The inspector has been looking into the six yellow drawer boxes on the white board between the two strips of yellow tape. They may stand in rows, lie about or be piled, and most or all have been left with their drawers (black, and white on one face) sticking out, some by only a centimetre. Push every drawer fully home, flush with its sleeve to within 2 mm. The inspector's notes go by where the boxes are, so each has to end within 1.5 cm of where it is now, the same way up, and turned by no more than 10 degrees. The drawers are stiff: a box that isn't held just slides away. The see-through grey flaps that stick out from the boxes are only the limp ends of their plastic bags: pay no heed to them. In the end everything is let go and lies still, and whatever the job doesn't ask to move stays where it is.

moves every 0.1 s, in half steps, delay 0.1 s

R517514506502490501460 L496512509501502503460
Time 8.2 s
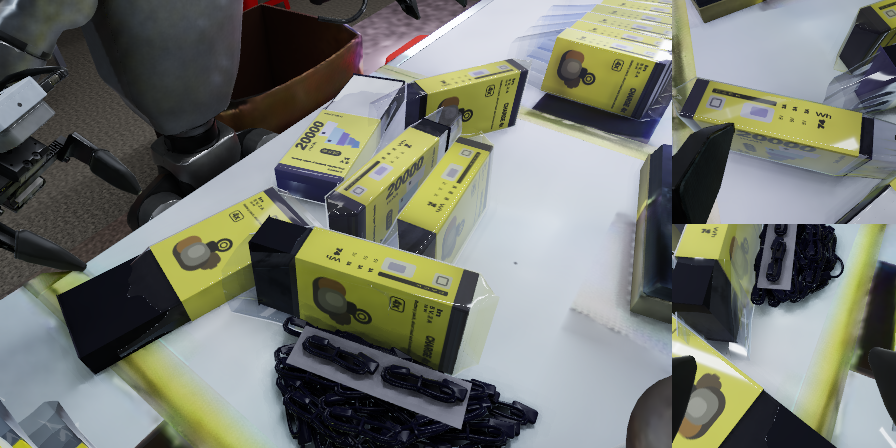C544 R452566319578560481473505404082e400563352 L537564424539558428413497451082e490561468

R534526511502482501460 L493524516503504503460
R549534528503472503460 L489534526502506505460
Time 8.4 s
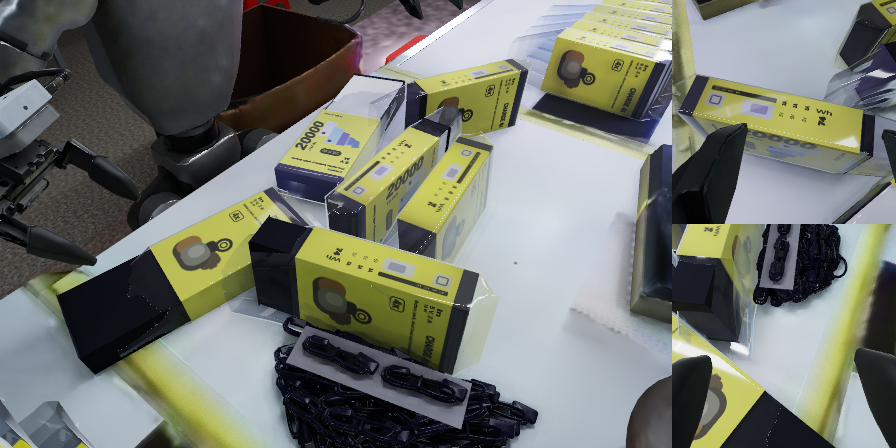C544 R454568320579560485477506403049e401563352 L537566425537559428413496451050e488561469

R554534546503468503460 L488534527503508503460
R550528549503470503464 L491530529502506501463
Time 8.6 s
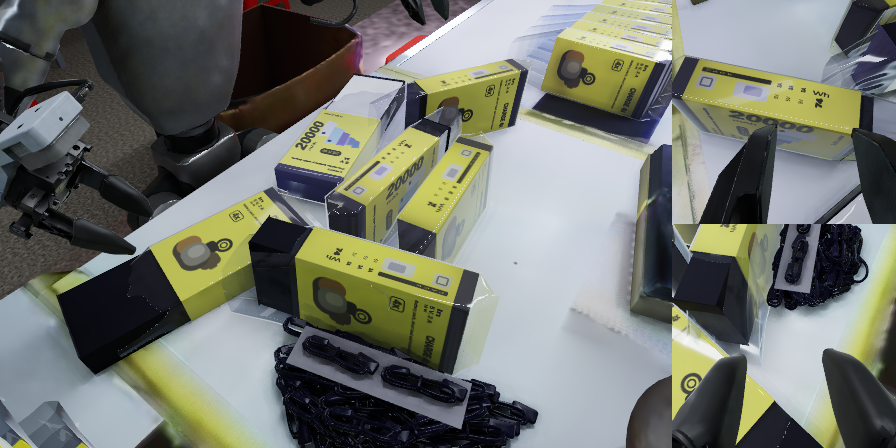C544 R459572323579561493485507401020e403565352 L535570427533561428412493454022e485562470

R550524555504468502480e507500494 L491528529502506501479
R551522562501466503500e506496492 L491532531503506503500
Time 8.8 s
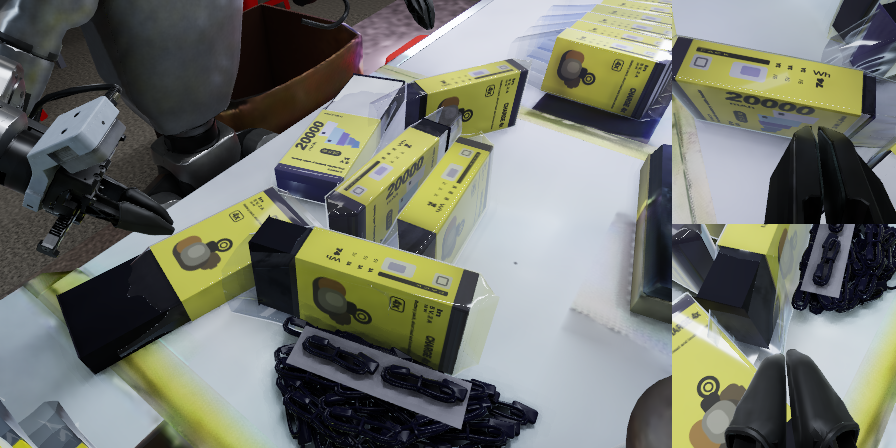C544 R463574327579562500493508401000e404565352 L534573429531561427411493455000e483562471

R548520563504466502500 L491530531503506503500
R547518565504466502500 L489532530505506504500
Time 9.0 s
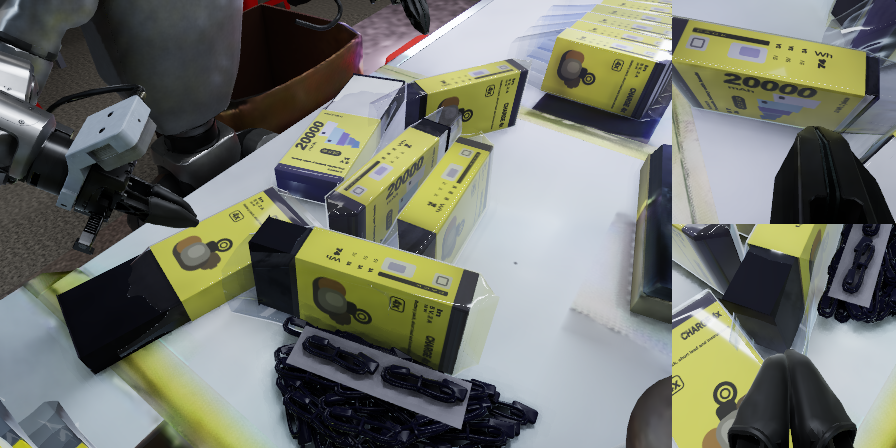C544 R467576333578562509504510401000e405565351 L533576432529562427410491457000e480562472

R547518567504466502500 L486536531505508504500
R541518565504468502500 L487536529505508504500
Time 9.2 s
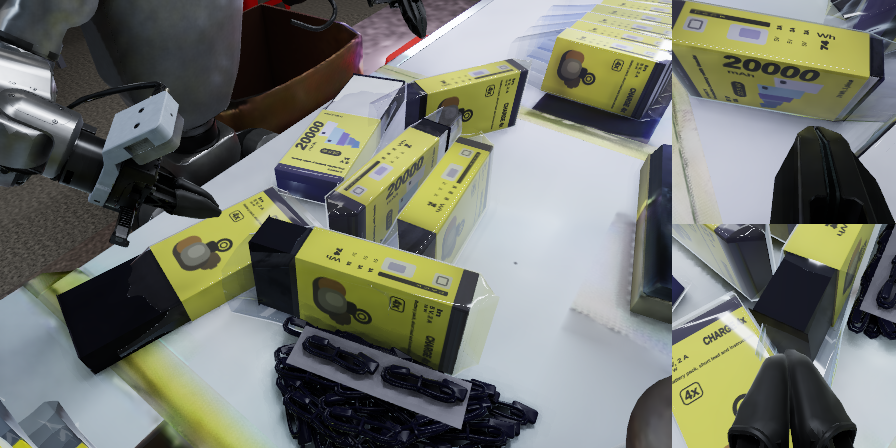C544 R471578338576563517513511401000e407566350 L532579435527563427410490458000e478562472

R540518566504468502500 L487536529505508504500e480486515
R543518570502466501500 L484538530505508504500e481482518
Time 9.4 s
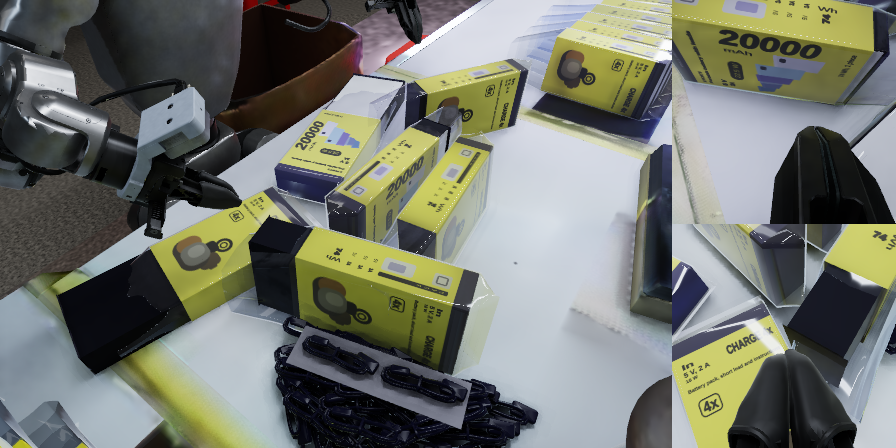C544 R475580344574563525522512403000e410566350 L531582437525565428409490460000e476561474

R540516566502468501500 L486534527502508505500
R538516567504468502500 L487532525501508503500
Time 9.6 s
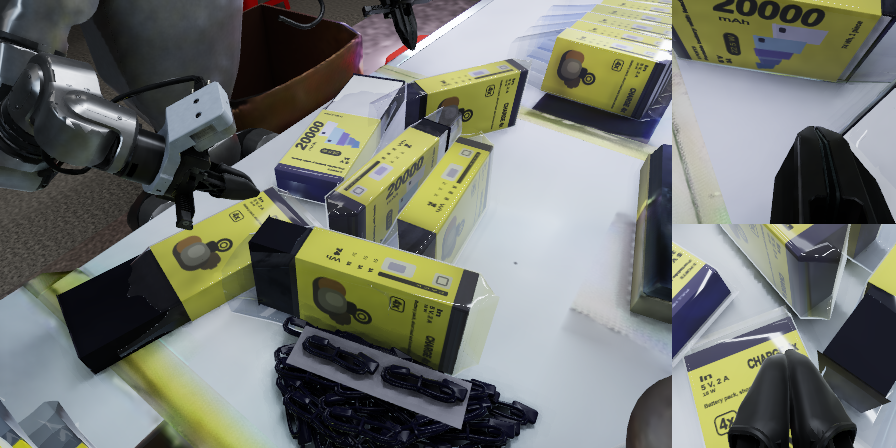C544 R479581350571563533532513406000e413567349 L529586440522566428408489462000e475560475

R539518570503468503500 L485536528502508505500
R536518567504470502500 L483536528504508506500
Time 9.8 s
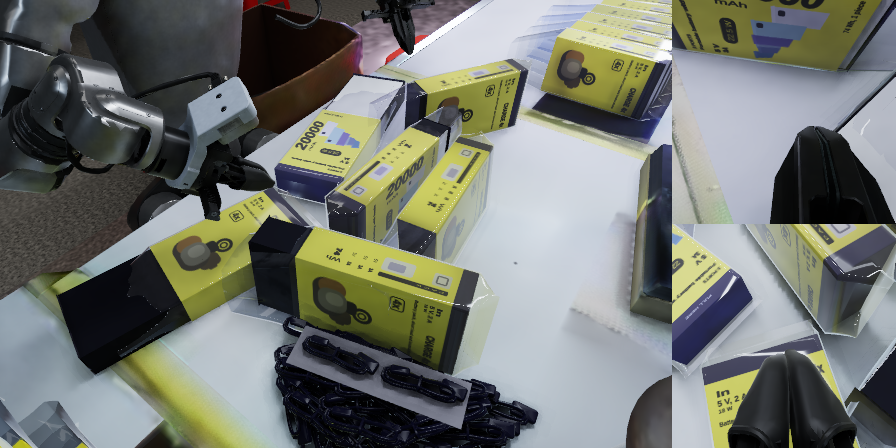C544 R482582356567563540540515410000e416568349 L528588442519566427408487464000e475560475

R533518568503468503500 L482538529504508506500e493486510
R534518570503468503500 L480540530504508506500e495484511
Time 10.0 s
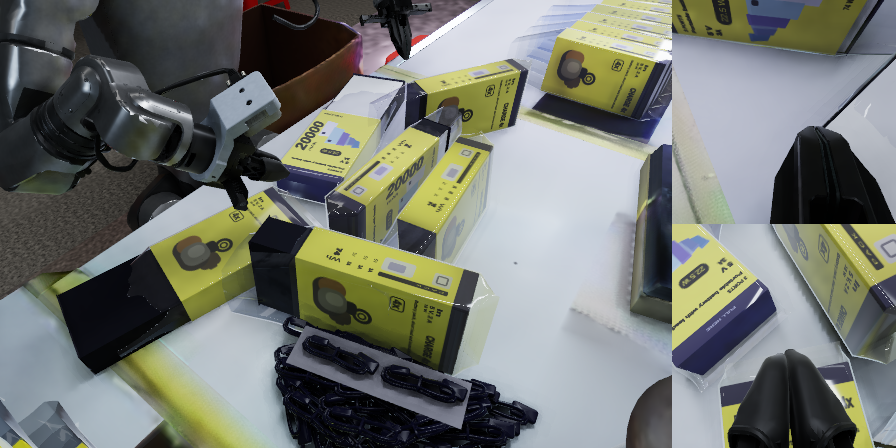C544 R485584362562563547548517414000e420568348 L527592444516567428407486466000e474559475

R534516566504470502500 L481536527502506505500
R531518569504470502500 L483536523503506503500
